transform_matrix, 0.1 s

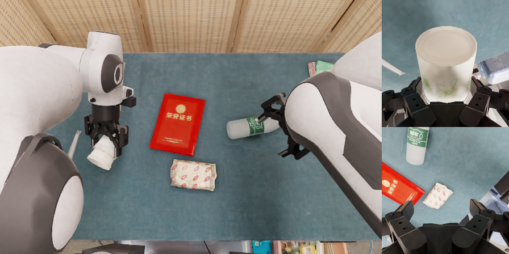R 373 -188 283, -8 27 -96, -85 -53 -8, 85. L 355 256 133, -70 7 -71, -31 -93 21, 71. Camera 157 2 874, 36 1 -93, 6 -100 1
right matrix: 0.527 -0.846 -0.078 0.373 -0.805 -0.527 0.274 -0.188 -0.273 -0.081 -0.958 0.283; gripper: 0.085
left matrix: 0.641 -0.313 -0.700 0.355 -0.373 -0.925 0.073 0.256 -0.671 0.214 -0.710 0.133; gripper: 0.071

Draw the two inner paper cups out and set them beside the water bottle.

right matrix: 0.685 -0.718 -0.129 0.399 -0.635 -0.674 0.377 -0.163 -0.357 -0.177 -0.917 0.263
left matrix: 0.697 -0.076 -0.713 0.370 -0.186 -0.979 -0.078 0.246 -0.693 0.187 -0.696 0.129
